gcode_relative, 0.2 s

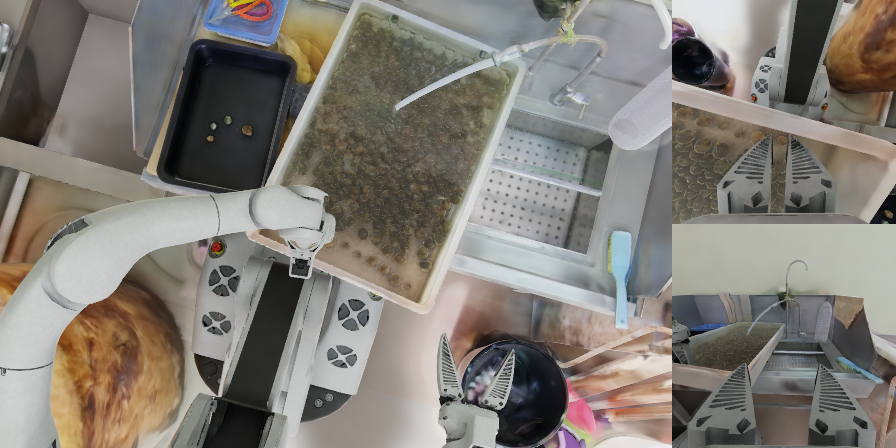R 335 -410 254, 92 3 -38, 2 -100 -2, 119. L 468 -45 118, -1 0 -100, -12 99 0, 26. Camera 374 -127 1400, 10 3 -99, 25 -97 0

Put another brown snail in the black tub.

T1 G91 G1 X0.0 Y0.0 Z0.0 A0.0 B0.0 C0.0 S118.9
T2 G91 G1 X0.8 Y0.1 Z-0.5 A-0.1 B0.2 C-0.2 S21.3
